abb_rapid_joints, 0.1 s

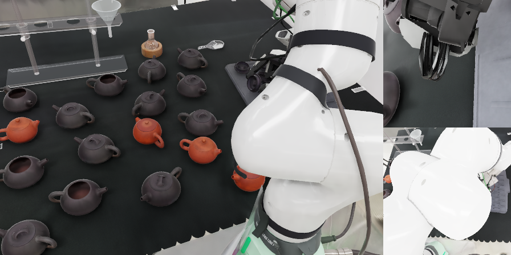R joints -26 42 -13 -97 20 93 -103, 476 -201 82, -2 78 -63, 100 2 -1, 54, tips -13 -77 261, -14 2 267, -38 -48 187, -55 -49 184, -73 -50 175. Camera -247 307 724, 66 -27 -70, -35 -94 4
MoveAbsJ [-26.2,41.8,-12.5,-96.7,19.7,92.6,-102.9], vmax, fine, tool0;
g_MoveTo 54.2;
Set_thumb [-13.1,-77.5,260.6];
Set_index [-14.3,1.5,266.9];
Set_middle [-37.7,-48.3,187.5];
Set_ring [-55.5,-48.7,183.6];
Set_little [-73.4,-50.3,174.9];

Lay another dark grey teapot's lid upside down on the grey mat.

MoveAbsJ [-28.3,49.9,-11.5,-87.7,21.7,90.2,-103.4], vmax, fine, tool0;
g_MoveTo 34.2;
Set_thumb [-13.0,-77.5,260.6];
